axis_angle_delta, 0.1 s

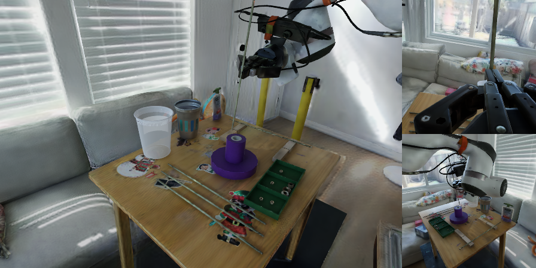R 560 -18 281, 17 98 -8, 98 -16 11, 4. Camera 380 534 424, 41 -77 -48, -88 -48 2

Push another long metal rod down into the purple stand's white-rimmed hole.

position: -0.2 -1.1 0.4; rotation: 0.58 0.57 -0.59 9.1; gripper: 0.0
